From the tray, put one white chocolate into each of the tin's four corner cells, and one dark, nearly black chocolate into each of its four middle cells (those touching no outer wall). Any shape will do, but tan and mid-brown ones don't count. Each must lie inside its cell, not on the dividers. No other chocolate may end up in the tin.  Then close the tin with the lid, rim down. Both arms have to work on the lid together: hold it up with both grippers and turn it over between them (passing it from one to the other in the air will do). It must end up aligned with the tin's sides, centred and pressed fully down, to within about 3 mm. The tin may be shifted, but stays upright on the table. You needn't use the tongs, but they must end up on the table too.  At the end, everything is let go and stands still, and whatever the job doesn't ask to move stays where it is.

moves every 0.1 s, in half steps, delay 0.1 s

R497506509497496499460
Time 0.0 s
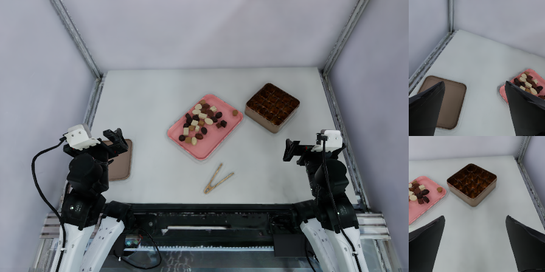C560 R574677349503510599600504496089 L416663351477506597595479524090

R495510518495492496460
R487522542488480493460
R480528561484470491473
R466534590480452487478
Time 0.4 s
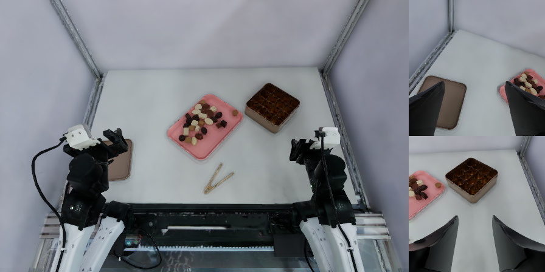C560 R575681352502517599600503498041 L416663351477506597595479524090

R452538609478438486489
R442534622482426483500
R440518631486420483500
R443488639498420482500
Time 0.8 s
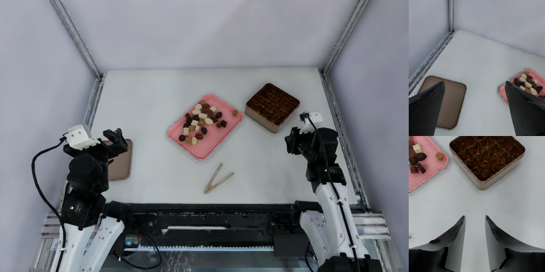C560 R571698366480545587598504520025 L416663351477506597595479524090

R449480644502422482500
R455480631505428482500
R461490615502434484500
R465496585498442487500
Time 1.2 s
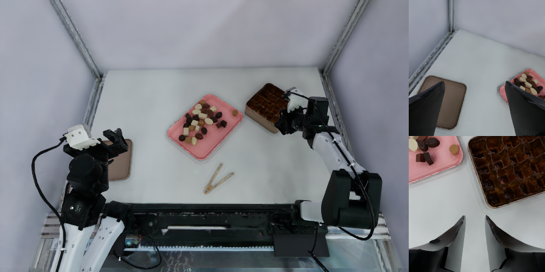C560 R566704387456557570586504550025 L416663351477506597595479524090

R468500564495450489500
R469498540494460492500
R471494524497468495500
R477486508499476498500
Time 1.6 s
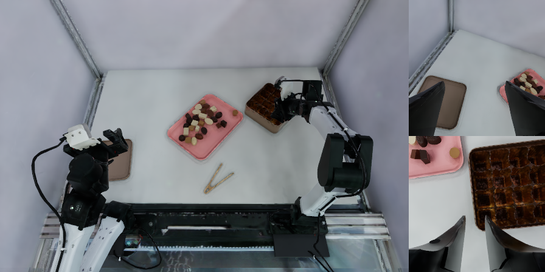C560 R564708398447563557575503566025 L416663351477506597595479524090

R481480501502484499500
R484476501506488501500
R485474503506490501500
R484472506507490503500
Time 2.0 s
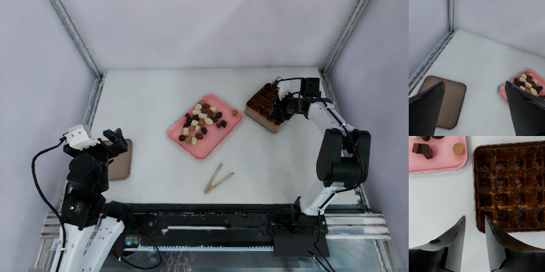C560 R563709398445565553572504569025 L416663351477506597595479524090

R484472506507490503500
R487474506507492503500
R489484502506494501500
R494492499
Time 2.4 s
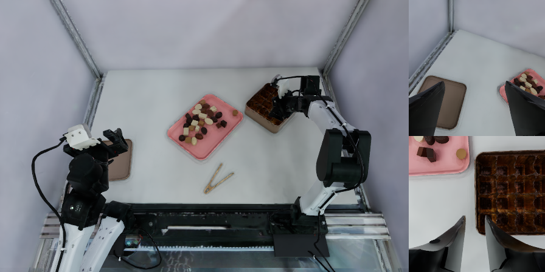C560 R561707399443563552569503572025 L416663351477506597595479524090

R499496498
R502496499
R502496499
R503496501
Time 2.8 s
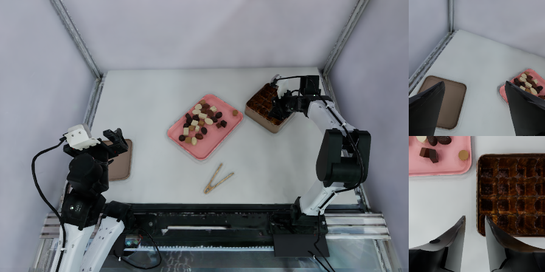C560 R561706399442563552568503573025 L416663351477506597595479524090

R503496501
R503496501
R503496501
R503496501
R503496501
R503496501
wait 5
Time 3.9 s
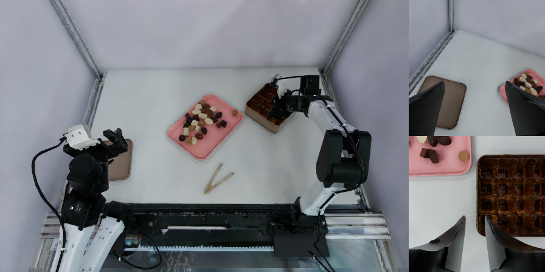C560 R561706399442563552568502573025 L416663351477506597595479524090

hold
R495510503
R491518508
R482538519
R471560529
R464578533
R466596532493504500500
R478592524490506499500
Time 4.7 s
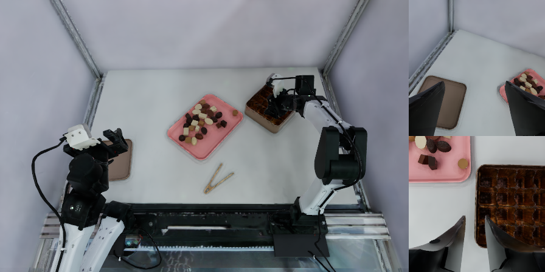C560 R557709403441561553567500575025 L416663351477506597595479524090

R483580521493506500500
R488564518494506499500
R489560512494506499500
R492554506494506499500
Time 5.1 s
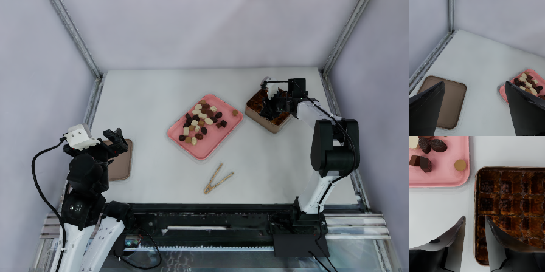C560 R554715406441561553567501574025 L416663351477506597595479524090

R496548501492506498500
R498544497492504498500
R499542496492504498500
R497544495492504498500
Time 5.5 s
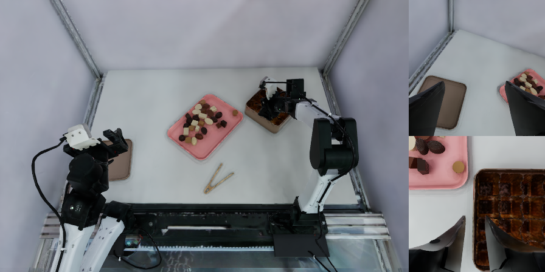C560 R553716407441561554567500574025 L416663351477506597595479524090

R497542495492504498500
R497540492492504498475
R498528494493502500475
R502510499497502499485
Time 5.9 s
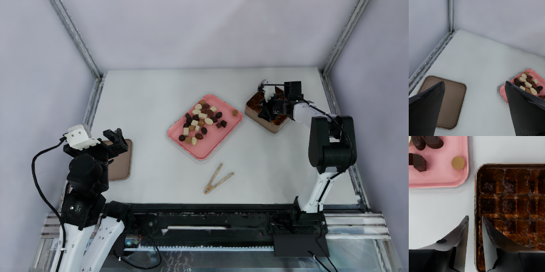C560 R553721407442563552568502573008 L416663351477506597595479524090

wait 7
R502494499
R502486499
R506476494
R509468489
R524470472
R537472454
R540474426
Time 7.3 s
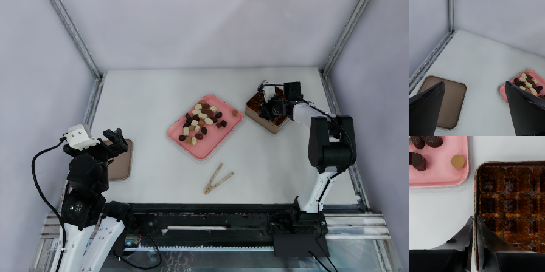C560 R553721406443563552569502573001 L416663351477506597595479524090

R542476407501496502500
R520478400504494502500
R495478402504492502500
R474480417507492503500
